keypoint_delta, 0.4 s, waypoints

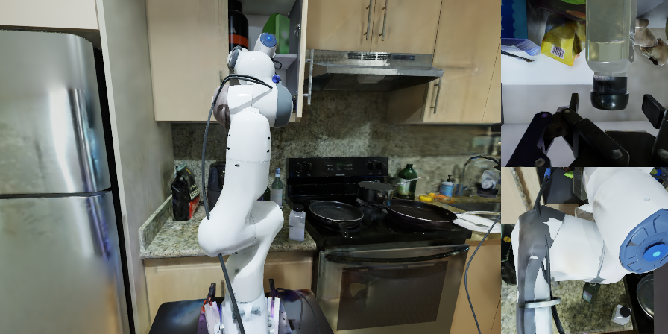R 14 -271 1190, -16 23 96, -99 0 -17, 79. Camera 540, 0 18 98, 100 0 0

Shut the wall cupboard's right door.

R521497351509502497508502504
